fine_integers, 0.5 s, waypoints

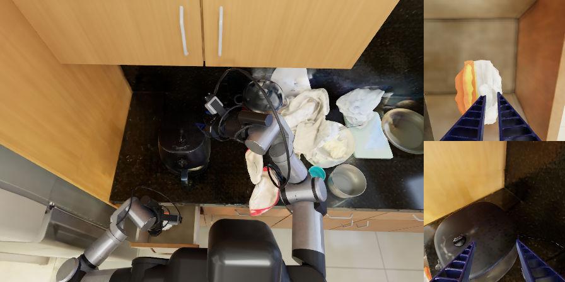R 534 89 345, 49 72 -49, 83 -56 0, 60. L 212 277 -75, -1 -18 -98, -100 0 1, 18. Camera 57 36 1122, 44 2 -90, 3 -100 -1
53363,8856,34539,-20960,-11041,-12212,5981,21188,27685,-7460,21266,-21207,1878,1779

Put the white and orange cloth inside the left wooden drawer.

53366,8853,34529,-20949,-11052,-12232,6024,21137,27908,-14835,21339,-21306,1729,0
